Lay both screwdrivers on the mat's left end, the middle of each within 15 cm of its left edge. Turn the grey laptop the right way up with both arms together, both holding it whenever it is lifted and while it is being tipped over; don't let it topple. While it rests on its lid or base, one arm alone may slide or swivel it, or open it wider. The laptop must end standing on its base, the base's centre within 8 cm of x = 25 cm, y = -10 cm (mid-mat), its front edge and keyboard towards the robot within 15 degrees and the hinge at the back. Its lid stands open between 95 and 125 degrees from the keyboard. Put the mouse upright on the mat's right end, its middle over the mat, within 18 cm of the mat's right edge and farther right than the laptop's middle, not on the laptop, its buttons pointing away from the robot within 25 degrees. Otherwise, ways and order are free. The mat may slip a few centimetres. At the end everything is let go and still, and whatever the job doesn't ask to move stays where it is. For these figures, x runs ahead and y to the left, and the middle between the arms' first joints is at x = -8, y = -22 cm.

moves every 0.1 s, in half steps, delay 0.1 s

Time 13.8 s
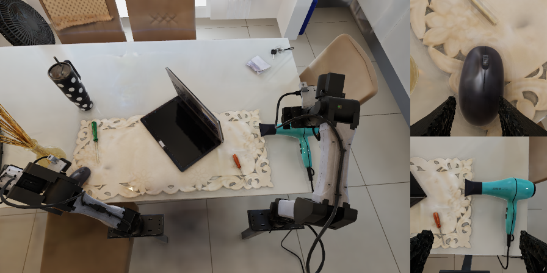C563 R580674355497590544600500506094 L368738323526587542586499449049

L513464494
L511468495
L511472495
L508478494
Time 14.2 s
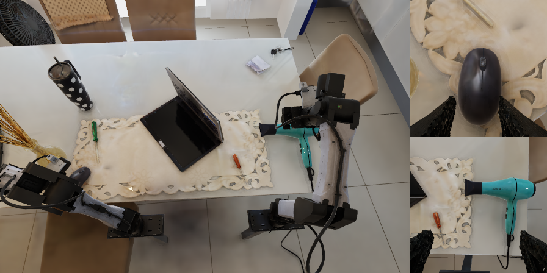C563 R580674355497590544600500506094 L369736323528587541585498447049

L505482497
L499488498
L497496500
hold
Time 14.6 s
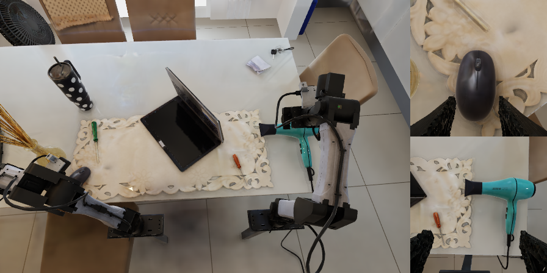C563 R580674355497590544600500506094 L370733322528587542585498447049

hold
hold
L498502501501500502540
L498502501500500500540
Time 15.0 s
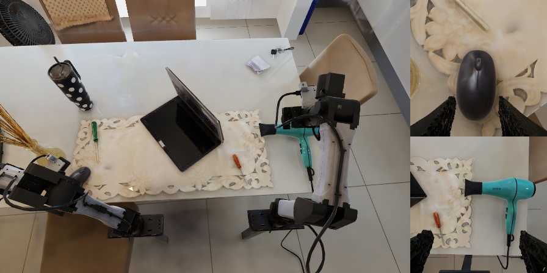C563 R580674355497590544600500506094 L370733322528587542585498447068

L498502501500500500525
L498502501500500500506
hold
hold
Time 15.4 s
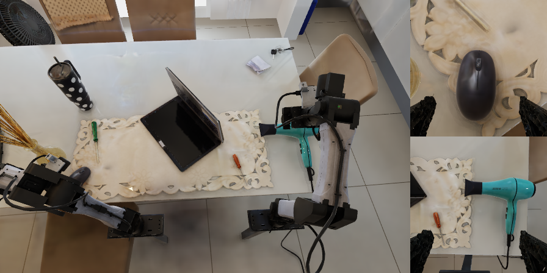C563 R580674355497590544600500506094 L370733322528587542585498447093

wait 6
L502524503500506500495
L506546505500514500495
L510570510500514500495
L515590511499512498495
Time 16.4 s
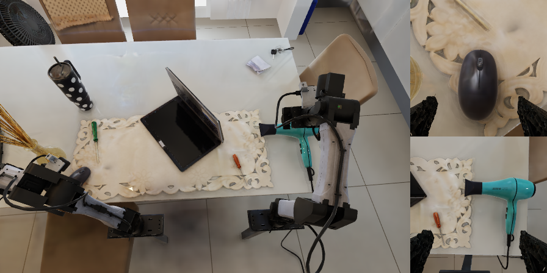C563 R580674355497590544600500506094 L369735323527587542584500445088

L520592511498508497495
L518582512499506498495
L510564510498504501495
L510552508498504501495
